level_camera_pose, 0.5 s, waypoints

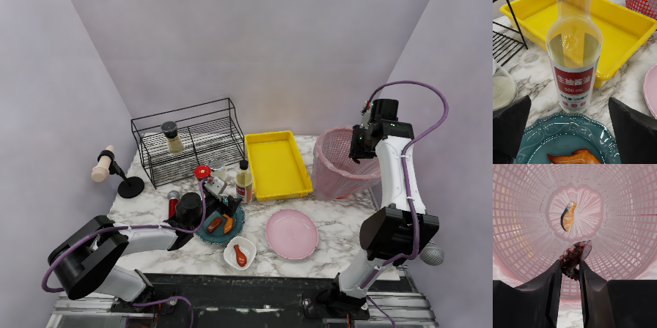R 381 586 522, 14 78 61, 98 0 -22, 20. L -59 703 436, 63 11 77, 77 0 -63, 87. Camera 846, 0 78 63, 100 0 0
R595646381514578561598500478020 L485676359563511577577500437087

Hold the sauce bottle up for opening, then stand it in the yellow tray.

R596642382516574565597500477000 L485678358564512576577500436087
